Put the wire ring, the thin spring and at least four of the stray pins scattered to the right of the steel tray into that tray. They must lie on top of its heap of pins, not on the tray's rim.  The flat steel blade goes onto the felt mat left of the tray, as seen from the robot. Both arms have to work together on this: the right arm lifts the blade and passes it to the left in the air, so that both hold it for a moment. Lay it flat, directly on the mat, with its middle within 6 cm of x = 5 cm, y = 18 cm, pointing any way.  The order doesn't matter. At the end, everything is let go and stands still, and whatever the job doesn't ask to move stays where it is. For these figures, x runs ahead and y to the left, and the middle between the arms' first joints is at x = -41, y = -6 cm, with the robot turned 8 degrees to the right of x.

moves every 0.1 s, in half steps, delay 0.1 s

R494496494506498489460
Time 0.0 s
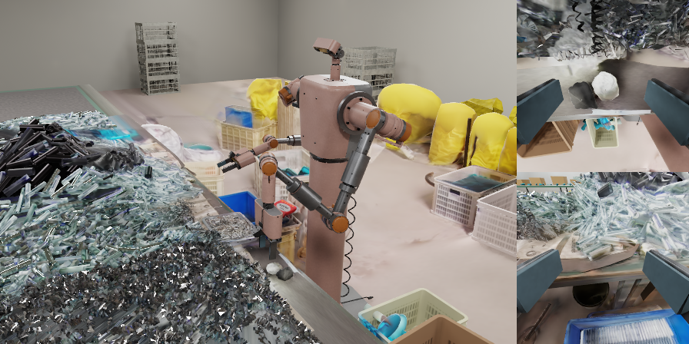C520 R450688790411533467465500594078e587667854 L504691590499600500462500593078e564671605

R487488489511496481460
R470486470516494474480
R454490456518494468495
R441494445519492464500
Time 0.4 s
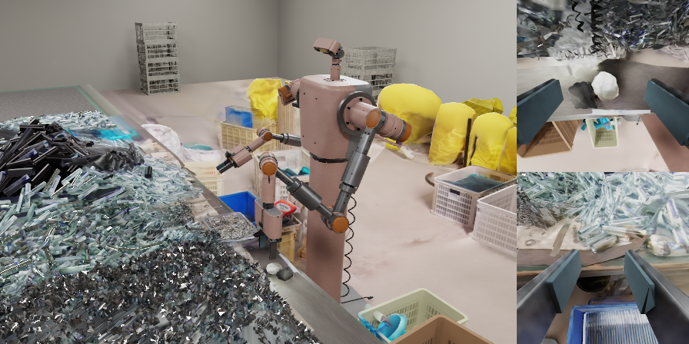C520 R447689785421552468462498592040e572675848 L504691590499600500462500593078e564671605

R433496433521492461500
R430502430524492458500e262528369
R428502427525490456500
R430508430523492453500
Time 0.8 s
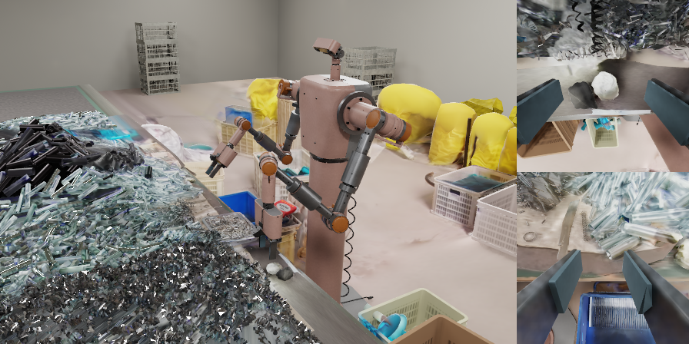C520 R438691773441576473455497589039e534686829 L504691590499600500462500593078e564671605

R429512432525492454500
R436522436525492456500
R437526439521494459500
R451526454520494463500
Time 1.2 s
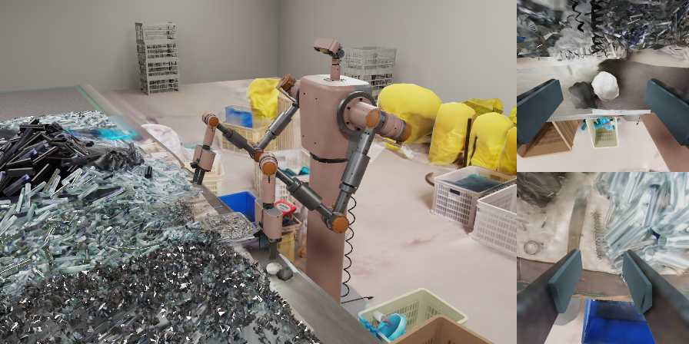C520 R424695757476596487447498585038e495673805 L504691590499600500462500593078e564671605

R463524467519494466500
R475522480513498475500
R484520490510500484500
R490518498505500493500
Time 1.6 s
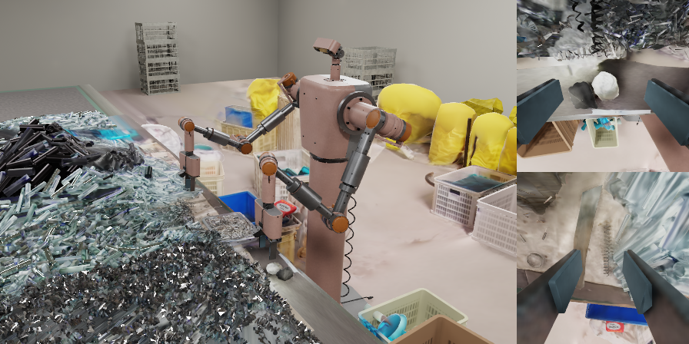C520 R418700750499600498443501582038e481660793 L504691590499600500462500593078e564671605

R492516504
R494508504
R494504504
R495504507
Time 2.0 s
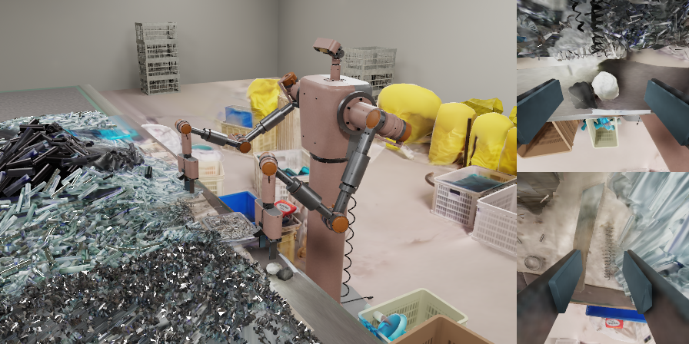C520 R417702749501600499442501582038e479658792 L504691590499600500462500593078e564671605

R495504507
R495502507
R495502507
R497502503
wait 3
R490506498500506500475
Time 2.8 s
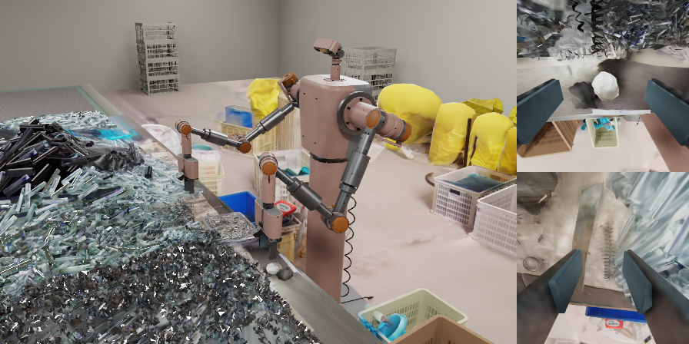C520 R417702750501600499442501582038e479658792 L504691590499600500462500593078e564671605

R481510493500512500475
R472516488500518500492
R467520486500522500500
R472522490500520500500
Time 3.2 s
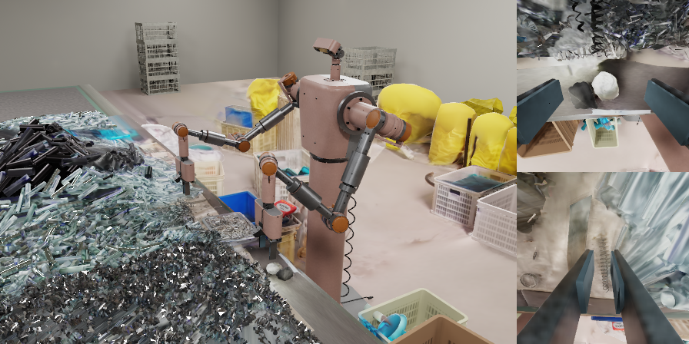C520 R413705749500600500450501587015e478657791 L504691590499600500462500593078e564671605

R476522491500516500500
R484522492500510500500
R491522495
R497520497
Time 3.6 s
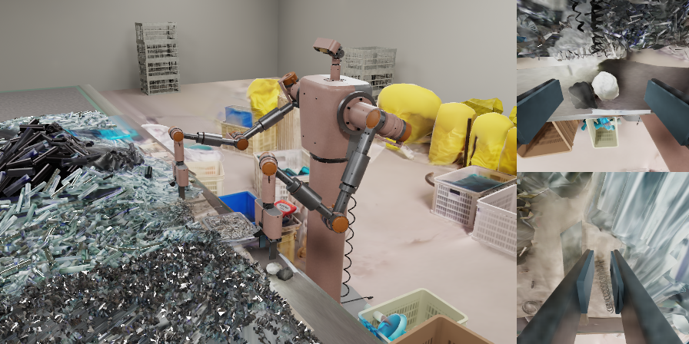C520 R408710747500600500461500592015e476654788 L504691590499600500462500593078e564671605

R500518500
R500512500
R500510500
R506508502
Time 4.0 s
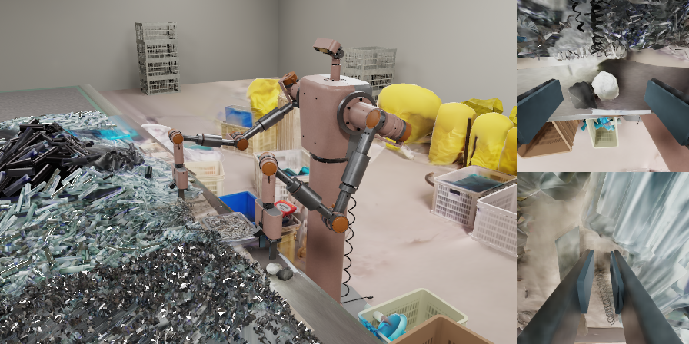C520 R407713747500600499461500592015e477654788 L504691590499600500462500593078e564671605

R510504502
R514500503
R518502504
R516502504
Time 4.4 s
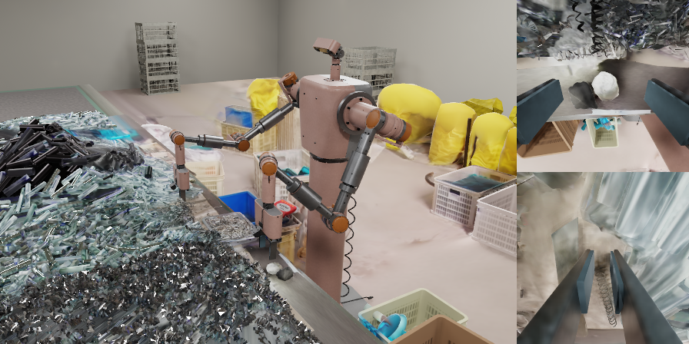C520 R409714747500600499461500592015e478656789 L504691590499600500462500593078e564671605

R512500502
R506500500
hold
hold
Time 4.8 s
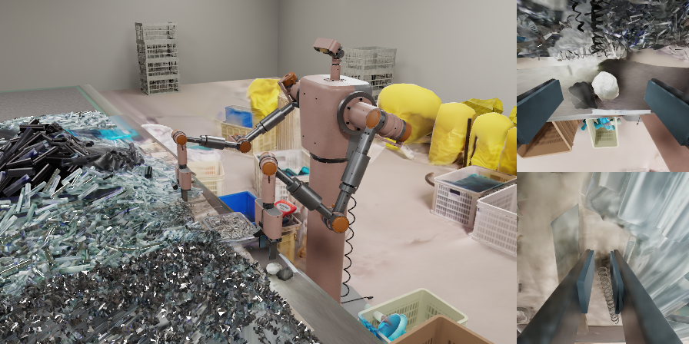C520 R411714748500600499461500592014e479657789 L504691590499600500462500593078e564671605

hold
R502500501500502500485
R502500501500502500485
R500500500500500500490
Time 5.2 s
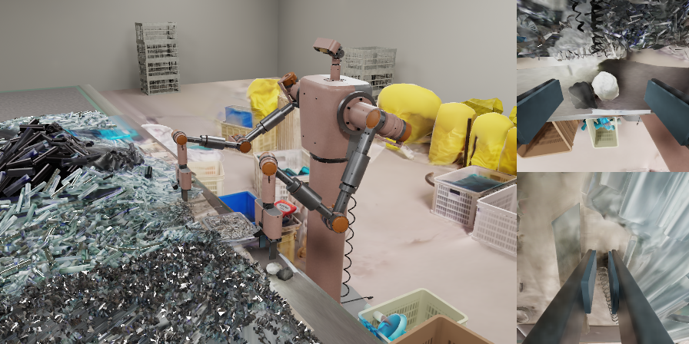C520 R411714747500600499462501592011e480658789 L504691590499600500462500593078e564671605

R500500500500500500490
R500500500500500500490
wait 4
R500480500
R501462498
R522452463498500499490
R542448430496500499490
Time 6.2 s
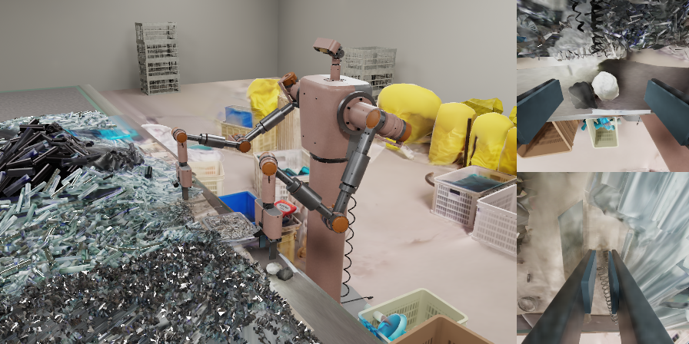C520 R413710747501600500462501592011e480657788 L504691590499600500462500593078e564671605

R559458402494500498490
R563470395494500498490
R568480388492498497490
R568486388492498497490
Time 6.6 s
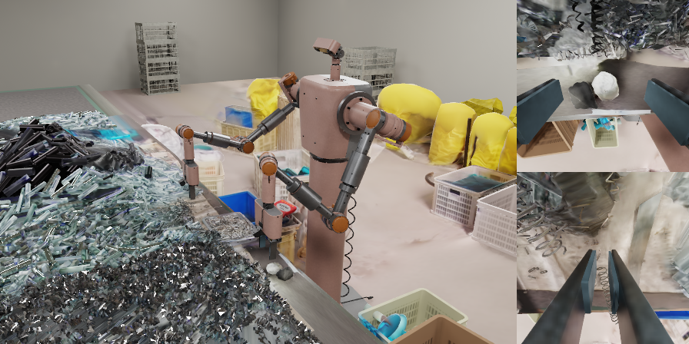C520 R425702728502600496463505593011e484655778 L504691590499600500462500593078e564671605

R570490389492498497490e522490457
R569492391492498497490e518488462
R569496391494498498490
R570498389492498497490
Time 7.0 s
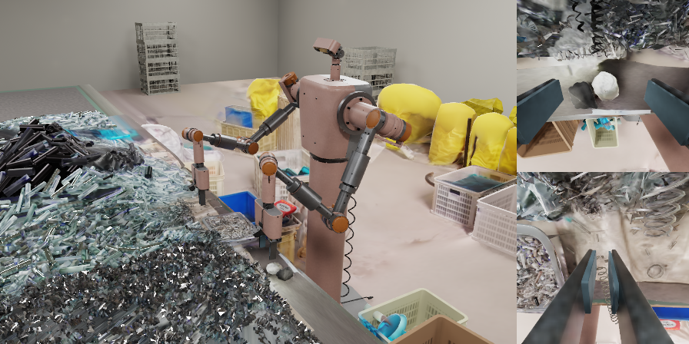C520 R438700706504600491463510593011e488653768 L504691590499600500462500593078e564671605

R571502387492496497490
R570504389494498498490e487470478
R564510400496498499490
R558516410496496501490
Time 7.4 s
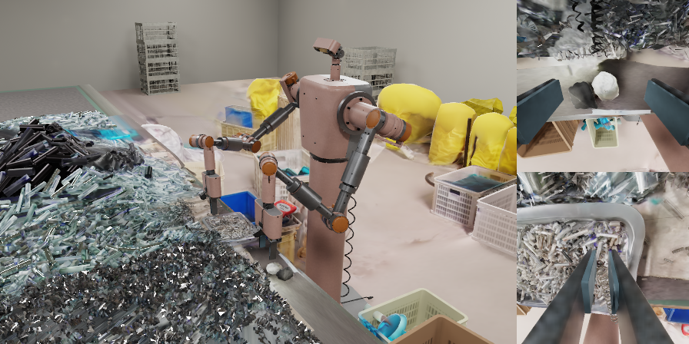C520 R453700682507599486464516592011e489647761 L504691590499600500462500593078e564671605

R540518436
R522518461
R507516481
R498516495
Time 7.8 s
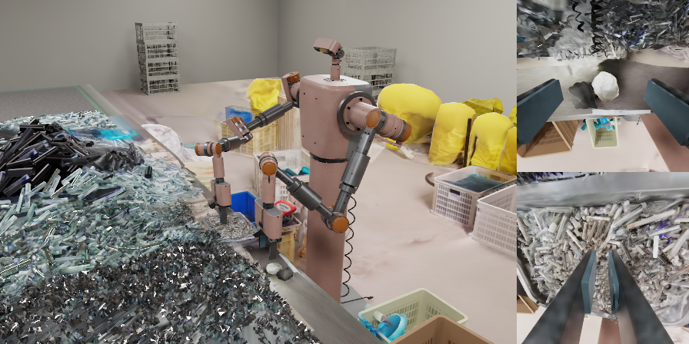C520 R462703669507598483463518591011e481638760 L504691590499600500462500593078e564671605

R498510499
hold
hold
hold
